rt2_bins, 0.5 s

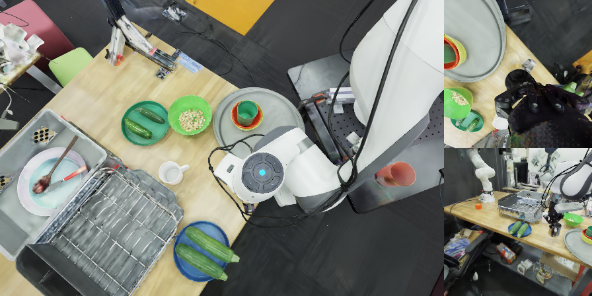R 529 119 124, -1 0 -100, 19 98 0, 5. Camera 615 165 854, -9 -27 -96, -94 33 0

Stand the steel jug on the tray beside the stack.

0 74 55 111 129 128 84 254
